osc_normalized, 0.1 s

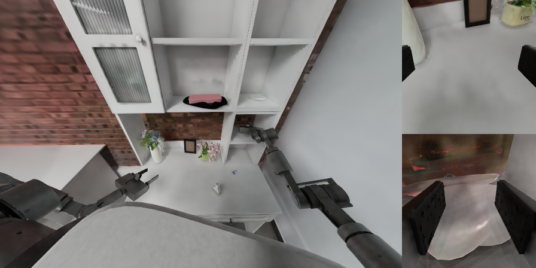R 904 -172 294, 94 0 -35, 0 -100 0, 42. L 398 443 142, 91 -24 -35, -26 -97 0, 94. Base. Head 14 37. Camera 54 14 803, 77 20 -60, 25 -97 0

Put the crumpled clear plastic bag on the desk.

[0.002, -0.002, -0.014, -0.006, -0.002, 0.000, 0.11, 0.000, 0.000, 0.000, 0.000, 0.000, 0.000, -1.00, 0.000, 0.000, 0.000, 0.000, 0.000]
